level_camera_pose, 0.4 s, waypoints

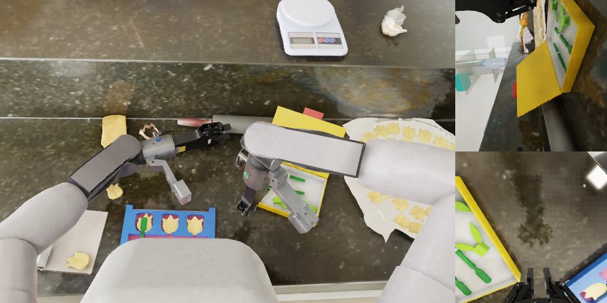R 124 791 383, 1 100 0, -73 1 -69, 13. L 62 760 584, 93 0 37, -2 100 5, 29. Camera 846, 7 82 57, 100 -9 0
R531698346501600500427501431013 L516690396593500537498600505029

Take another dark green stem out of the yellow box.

R561700371500600500463500407013
